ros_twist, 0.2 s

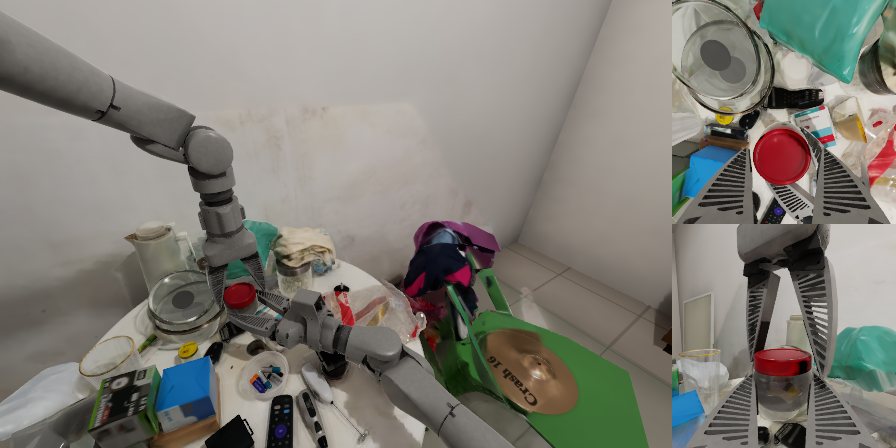R 504 244 154, 37 93 0, 93 -37 0, 69. L 506 245 189, 0 0 -100, 55 -84 0, 90. Base. Camera 42 23 642, 87 0 -50, 0 -100 -1

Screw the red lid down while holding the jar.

right_twist: {linear: {x: -0.002, y: 0.001, z: 0.004}, angular: {x: 0.00, y: 0.00, z: 0.00}}
right_gripper: {position: 0.028}
left_twist: {linear: {x: 0.007, y: 0.013, z: 0.000}, angular: {x: 0.02, y: -0.01, z: -0.01}}
left_gripper: {position: 0.091}
cmd_vel: {linear: {x: 0.000, y: 0.000}, angular: {z: 0.00}}
